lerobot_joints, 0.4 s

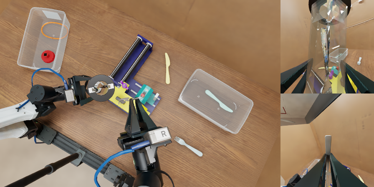R joints -1 58 77 -4 -43 25, 304 -147 544, 74 65 16, 66 -70 -27, 10. L joints -25 72 25 62 28 12, 307 21 293, 59 -79 18, -74 -61 -27, 65. Camera 271 -180 959, 14 8 -99, 49 -87 0
{"right_j1.pos": -0.9, "right_j2.pos": 58.0, "right_j3.pos": 76.7, "right_j4.pos": -4.0, "right_j5.pos": -42.6, "right_j6.pos": 24.9, "right_grip.pos": 10, "left_j1.pos": -24.6, "left_j2.pos": 72.3, "left_j3.pos": 25.4, "left_j4.pos": 62.1, "left_j5.pos": 28.2, "left_j6.pos": 11.5, "left_grip.pos": 69}

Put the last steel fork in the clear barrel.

{"right_j1.pos": 6.9, "right_j2.pos": 63.1, "right_j3.pos": 74.6, "right_j4.pos": 17.0, "right_j5.pos": -45.2, "right_j6.pos": 32.3, "right_grip.pos": 0, "left_j1.pos": -24.6, "left_j2.pos": 72.3, "left_j3.pos": 25.4, "left_j4.pos": 62.1, "left_j5.pos": 28.2, "left_j6.pos": 11.5, "left_grip.pos": 26}
